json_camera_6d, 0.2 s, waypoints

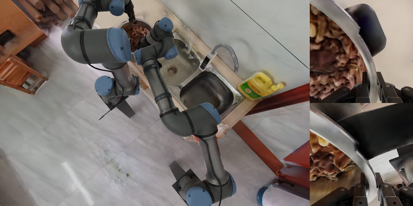R -121 -316 1026, -58 24 78, 11 97 -22, 16. L -137 -559 1081, 23 19 95, -11 -97 22, 15. Camera 1819, 0 -22 -97
{"right": {"position": [-0.121, -0.316, 1.026], "rotation": [0.807, 0.047, 0.589, 0.108, 0.968, -0.225], "gripper": 0.016}, "left": {"position": [-0.137, -0.559, 1.081], "rotation": [-0.967, 0.154, 0.201, -0.109, -0.969, 0.221], "gripper": 0.015}}

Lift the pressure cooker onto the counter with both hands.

{"right": {"position": [-0.124, -0.315, 1.033], "rotation": [0.806, 0.040, 0.591, 0.117, 0.967, -0.225], "gripper": 0.000}, "left": {"position": [-0.140, -0.560, 1.087], "rotation": [-0.966, 0.162, 0.200, -0.117, -0.969, 0.220], "gripper": 0.000}}
